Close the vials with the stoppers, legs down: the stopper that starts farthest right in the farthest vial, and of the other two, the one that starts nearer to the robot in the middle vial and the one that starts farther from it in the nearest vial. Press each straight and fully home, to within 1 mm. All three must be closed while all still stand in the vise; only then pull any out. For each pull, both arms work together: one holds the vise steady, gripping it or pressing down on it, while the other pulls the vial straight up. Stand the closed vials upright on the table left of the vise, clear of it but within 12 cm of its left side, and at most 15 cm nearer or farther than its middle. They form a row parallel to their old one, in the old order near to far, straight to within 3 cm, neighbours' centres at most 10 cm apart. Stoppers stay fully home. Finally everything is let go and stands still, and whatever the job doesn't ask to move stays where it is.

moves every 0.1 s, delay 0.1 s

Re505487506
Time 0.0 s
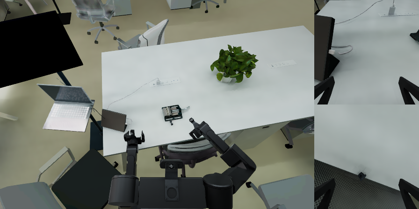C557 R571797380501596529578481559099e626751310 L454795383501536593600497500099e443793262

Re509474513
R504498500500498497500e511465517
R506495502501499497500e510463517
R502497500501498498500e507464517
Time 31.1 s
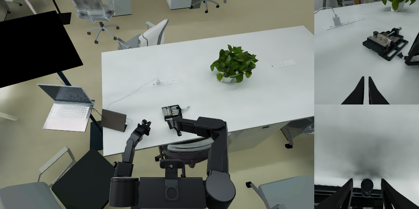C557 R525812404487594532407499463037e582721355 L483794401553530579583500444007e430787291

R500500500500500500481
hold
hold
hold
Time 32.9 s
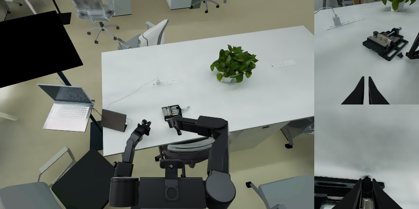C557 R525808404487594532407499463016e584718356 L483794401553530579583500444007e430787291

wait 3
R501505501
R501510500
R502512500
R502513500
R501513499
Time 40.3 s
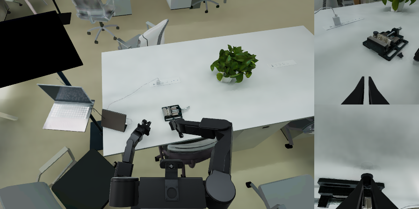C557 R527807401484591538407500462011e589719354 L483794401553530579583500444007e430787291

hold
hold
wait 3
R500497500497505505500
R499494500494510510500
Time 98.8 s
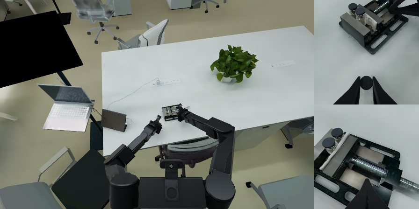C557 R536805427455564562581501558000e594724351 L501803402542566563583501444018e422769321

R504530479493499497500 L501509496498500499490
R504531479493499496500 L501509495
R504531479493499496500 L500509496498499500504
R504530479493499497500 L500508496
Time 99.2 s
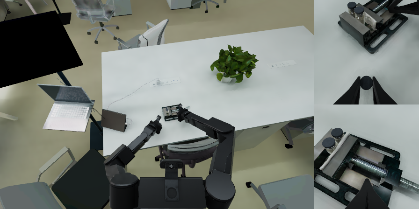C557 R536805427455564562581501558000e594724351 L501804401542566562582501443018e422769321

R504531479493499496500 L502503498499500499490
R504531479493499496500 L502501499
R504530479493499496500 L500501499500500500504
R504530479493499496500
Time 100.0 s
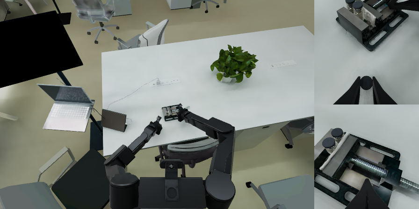C557 R536805427455564562581501558000e594724351 L501806401542567562583500444021e422770320

R504531479493499496500 L500501500500500500520
R504531479493499497500
R504530478493499497500 L500498501
R505531479493500496500 L500498501
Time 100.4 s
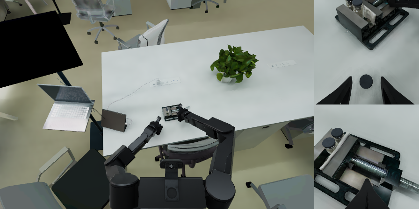C557 R536805427455564562581501558000e594724351 L501806400542567561583500444044e422770320

R504530479493499496500 L500498501
R503530478493499497500 L497476504
R504531478493499497500 L495455506
R504531478493499497500 L507445520503495499500
R504530479493499496500 L514450534504489500500
R504531479493499496500 L524472535502489499492
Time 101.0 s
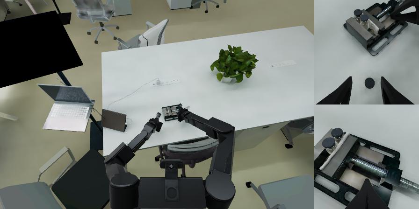C557 R536805427455564562581501558000e594724351 L500795404537569562586500449044e424767324

R504530478493499497500 L527487534500490499492
R504530479493499496500 L510498530499491501495
R504531478493499496500 L507498532500491502500
R504531478493499497500 L509497533500489501500
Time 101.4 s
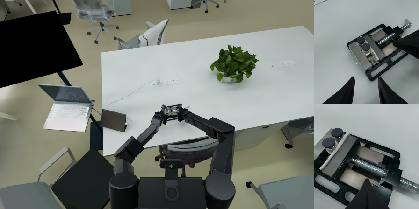C557 R536805427455564562581501558000e594724351 L509791415529569566592499461036e438766333

R504530478493499497500 L514494530500491501500
R504530479493499496500 L512497525500492501500
R504531478493499496500 L506503522501492501500
R503531478493499497500 L504506518500493501500
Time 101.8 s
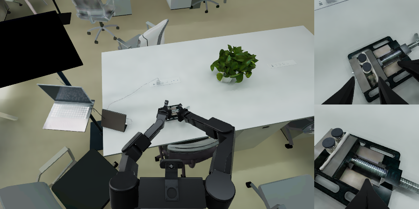C557 R536805427455564562581501558000e594724351 L514791425520569569596499473036e449762339

R504531478493499497500 L504504514500495501500
R504531478493499497500 L503499514501495501500
R504531478493499496500 L501496511501497500500
R504531479493499496500 L501498507
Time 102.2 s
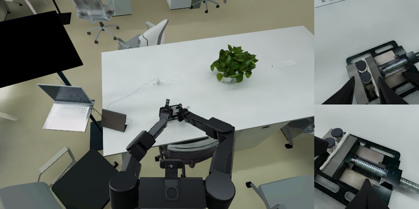C557 R536805427455564562581501558000e594724351 L516794429515570570598500480036e456761340

R503531478493499497500 L498500506502499500500
R504531478493499497500 L499502505503499500500
R504531478493499497500 L501504503
R504531479493499496500 L502505501502500499500
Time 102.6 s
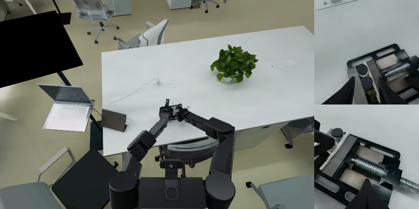C557 R536805427455564562581501558000e594724351 L516795431514567572598500481036e457761341

R504531479493499496500 L501504500
R504530479493499497500 L500505498
R504531479493499496500 L500503498
R505531479494499496500 L500502499
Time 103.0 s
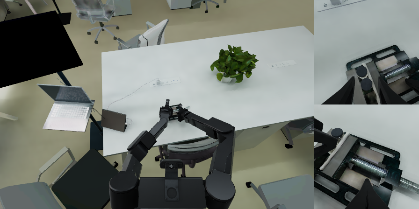C557 R536805427455564562581501558000e594724351 L516795432515566574598500481036e458761340

R504531479493499496500 L500502499
R504531478493499497500 L500502499
R504530478493499497500 L501502499
R504530479493499496500 L501501499
R504531479493499496500
R504531478493499497500
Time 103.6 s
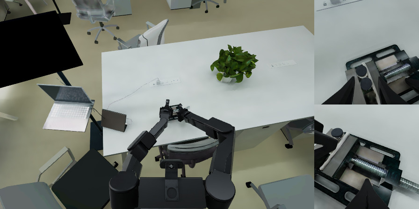C557 R536805427455564562581501558000e594724351 L516796431515566573598500481036e458762340

R504530478493499497500
R504530479493499496500 L500503500
R504530479493499496500 L499505500
R504531478493499497500 L499508500
R504531478493499497500 L499509500
R504531479493499496500 L500508499
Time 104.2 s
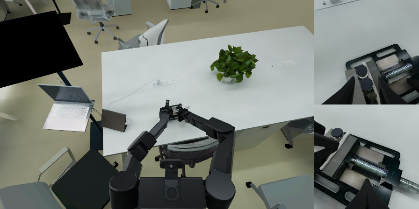C557 R536805427455564562581501558000e594724351 L516797432515566574598500481036e458762340

R504531479493499496500 L500504499
R504530479493499496500
R504531479493499496500
R504531478493499497500
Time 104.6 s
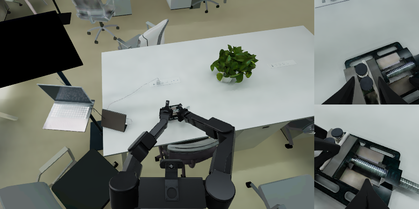C557 R536805427455564562581501558000e594724351 L516799431514566574598500481036e458762339

R504531478493499497500
R504530479493499496500
R505531479494499496500
R504530478493499497500
R503531478493499497500 L500500501500500500475
R504531478493499496500 L500500501500500500475
R504530479493499496500 L500499501500500500487
R503531478493499497500 L500499501500500500493
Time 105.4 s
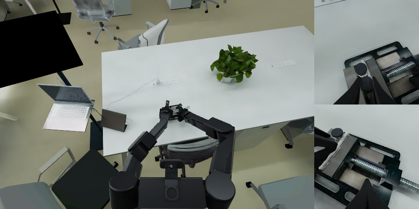C557 R536805427455564562581501558000e594724351 L516799431515566573598500481018e458762340

R503531478493499497500 L500499501500500500493
R504531478493499497500 L500500500500500500493
R504531478493499497500 L500497502
R504531479493499496500 L501493503
R504530479493499496500 L501488505
R504531479493499497500 L502484507
R504531478493499497500 L502479507
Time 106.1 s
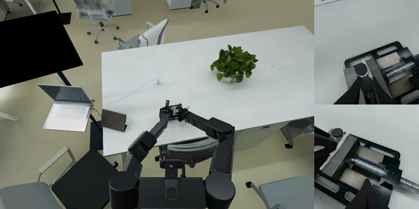C557 R536805427455564562581501558000e594724351 L516799431514568572598500481018e458762340

R505530479494499496500 L503475507
R504531479493499496500 L502470505503500500490
R503531478493499497500 L501469502503501500490
R504530479493499496500 L501475503504501500504
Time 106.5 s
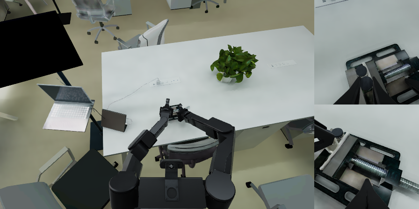C557 R536805427455564562581501558000e594724351 L517794431514569571598499482018e459760341

R504531478493499496500 L498482505505501500500
R504531478493499497500 L494490504503500501500
R503530478493499497500 L494492503502500501490e493495504
R504531478493499496500 L494492504503500502490
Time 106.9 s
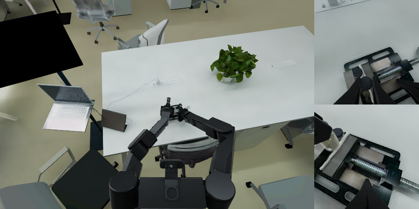C557 R536805427455564562581501558000e594724351 L518791431516568571598498481018e458759342

R503531478493499497500 L493492504503500502504
R503530478493499497500 L494494504
R503531478493499497500 L498497502501500500490
R503530478493499497500 L498498501
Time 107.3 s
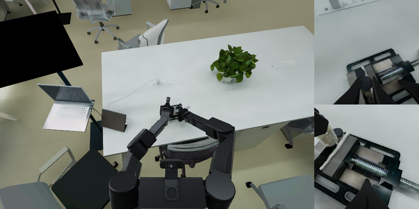C557 R536805427455564562581501558000e594724351 L517790432515567573598499481018e457759342

R504531478493499496500 L498499501500500500504
R504531478493499497500
R503531478493499497500 L501500500500500500490
R504531478493499496500
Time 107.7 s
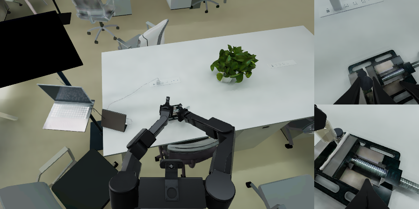C557 R536805427455564562581501558000e594724351 L517789432515567573598500481018e457758343

R504531478493499496500 L501501499500500500504
R503531478493499497500 L490500491499508501500
R503530478493499497500 L480500483498515501490
R503531478493499497500 L465500481499515500490
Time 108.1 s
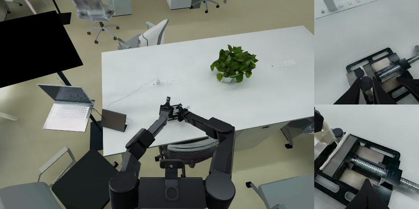C557 R536805427455564562581501558000e594724351 L516787431520567571596500472018e452758342

R503531478493499497500 L466506477498516500504
R504531478493499497500 L474507475499517500500
R504531478493499496500 L474504477500516499490
R504531478493499496500 L476515481500516499490
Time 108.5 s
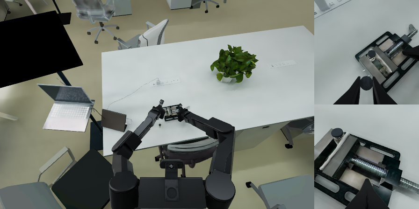C557 R536805427455564562581501558000e594724351 L504788423537568563586501449018e433758338

R504530478493499497500 L479525485500515499504
R503531478493499497500 L486524491498507500500
R504531478493499497500 L490529496497505501490
R504531478493499496500 L498530496498507500490
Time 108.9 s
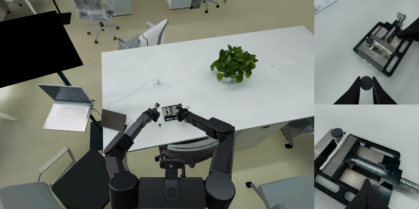C557 R536805427455564562581501558000e594724351 L499791419550565557574501433018e423756334

R504531478493499496500 L493531498497505501504
R503531478493499497500 L493525500498504501500
R503531478493499497500 L494516501499502501490
R503531478493499497500 L494512502
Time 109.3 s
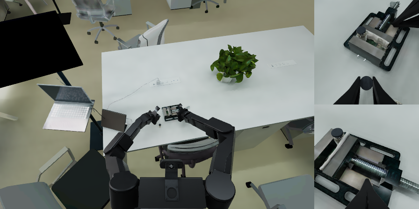C557 R536805427455564562581501558000e594724351 L499800418555566551568500426018e423756334

R504531478493499497500 L497509502499499500504
R504531478493499496500 L497511502
R504530479493499496500 L498512501499499501490
R503531478493499497500 L500510500
